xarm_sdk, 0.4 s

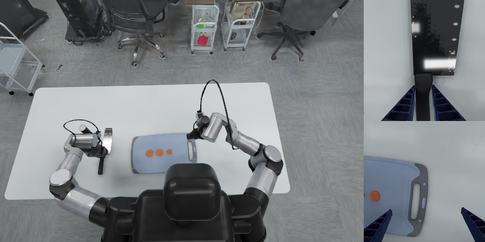R 414 -96 153, 27 18 -95, 20 -97 -13, 103. L 340 488 18, 0 0 -100, 1 -100 0, 26. Camera 13 -3 1275, 40 0 -92, -2 -100 -1
right.set_servo_cartesian([413.7, -95.7, 152.8, -172.4, -17.2, 9.4])
right.set_gripper_position(850)
left.set_servo_cartesian([339.8, 488.0, 17.9, -179.8, -0.2, 0.4])
left.set_gripper_position(213)

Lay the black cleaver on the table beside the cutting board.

right.set_servo_cartesian([412.8, -93.5, 152.1, -172.5, -17.0, 9.5])
right.set_gripper_position(815)
left.set_servo_cartesian([340.8, 488.3, 17.3, -180.0, -0.3, 0.6])
left.set_gripper_position(150)
